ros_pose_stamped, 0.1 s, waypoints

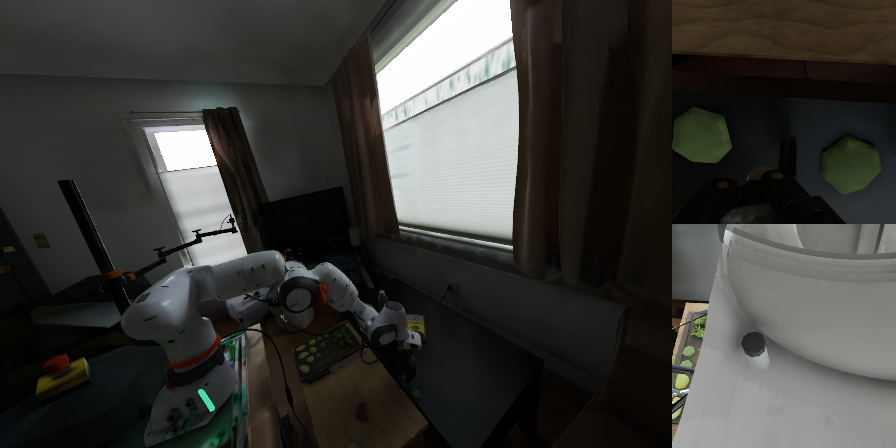R 654 -89 19, -2 -3 -100, -4 100 -3, 54. Camera 255 -620 885, 37 90 -22, 89 -41 -18
pose: {position: {x: 0.6542, y: -0.0895, z: 0.0195}, orientation: {x: 0.019, y: -1.000, z: 0.014, w: 0.009}}
gripper: {position: 0.0538}

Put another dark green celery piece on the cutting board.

pose: {position: {x: 0.6626, y: -0.0878, z: 0.0126}, orientation: {x: 0.025, y: -1.000, z: 0.001, w: 0.003}}
gripper: {position: 0.0532}
